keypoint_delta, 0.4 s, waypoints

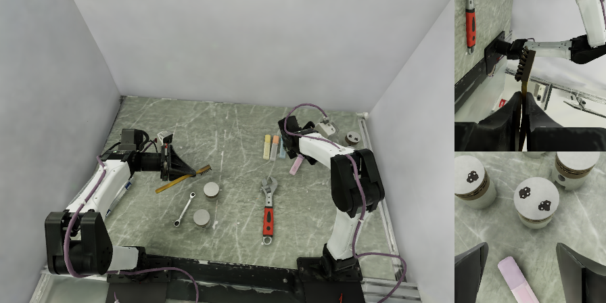R 343 823 535, 78 47 40, 44 4 -90, 76. L -109 678 355, 96 25 12, 22 -96 20, 6. Camera 901, 0 85 53, 100 0 0

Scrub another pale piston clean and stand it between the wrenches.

R520502512523492485510481469 L500500500499506499501494501
